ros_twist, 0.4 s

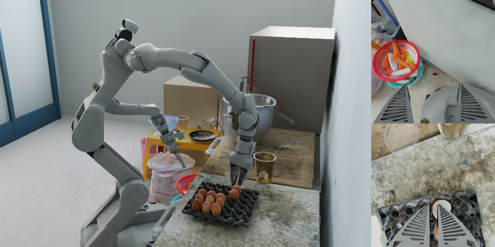R 398 -473 66, -8 9 -99, 61 -78 -13, 17. L 332 204 -129, 41 -4 -91, -1 -100 4, 119. Base. Camera -256 -1814 904, 27 90 -34, 96 -29 0

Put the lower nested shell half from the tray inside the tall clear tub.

right_twist: {linear: {x: 0.002, y: 0.005, z: 0.001}, angular: {x: 0.01, y: -0.01, z: 0.00}}
right_gripper: {position: 0.018}
left_twist: {linear: {x: 0.000, y: 0.000, z: 0.000}, angular: {x: 0.00, y: 0.00, z: 0.00}}
left_gripper: {position: 0.119}
cmd_vel: {linear: {x: 0.000, y: 0.000}, angular: {z: 0.000}}
